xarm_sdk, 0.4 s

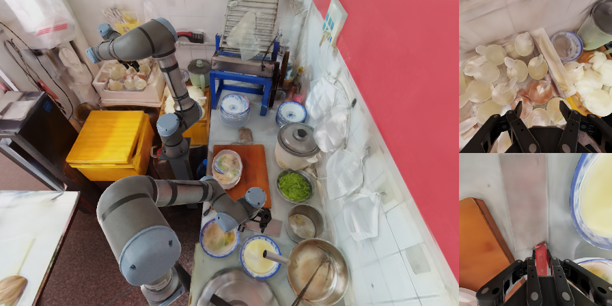R 377 -136 19, -13 4 -99, -31 -95 1, 28. L -323 828 175, 12 23 -97, 90 -43 1, 84. Camera 321 -504 1091, 0 58 -81, 100 1 0
right.set_servo_cartesian([376.7, -135.9, 18.8, 179.7, 7.8, -17.9])
right.set_gripper_position(269)
left.set_servo_cartesian([-322.8, 827.9, 175.0, 179.7, -15.1, 64.7])
left.set_gripper_position(811)

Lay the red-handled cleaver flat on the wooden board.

right.set_servo_cartesian([380.9, -117.0, 74.7, 179.9, 8.0, -25.8])
right.set_gripper_position(0)
left.set_servo_cartesian([-322.7, 827.8, 175.0, 179.6, -15.0, 64.8])
left.set_gripper_position(809)
